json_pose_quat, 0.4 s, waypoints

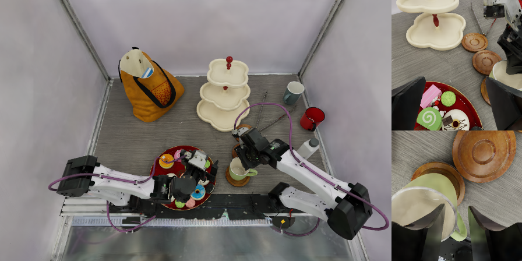R 156 -186 99, 37 21 -90, 50 -86 1, 31. L 137 -12 204, 87 -48 -11, -48 -88 0, 86. Camera -185 -6 963, 50 4 -86, 1 -100 -4
{"right": {"position": [0.156, -0.186, 0.099], "rotation": [0.053, -0.942, -0.256, -0.212], "gripper": 0.031}, "left": {"position": [0.137, -0.012, 0.204], "rotation": [0.165, 0.721, -0.184, 0.647], "gripper": 0.086}}

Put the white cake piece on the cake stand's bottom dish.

{"right": {"position": [0.150, -0.190, 0.114], "rotation": [0.046, -0.945, -0.257, -0.199], "gripper": 0.032}, "left": {"position": [0.127, 0.009, 0.183], "rotation": [0.155, 0.740, -0.204, 0.622]}}
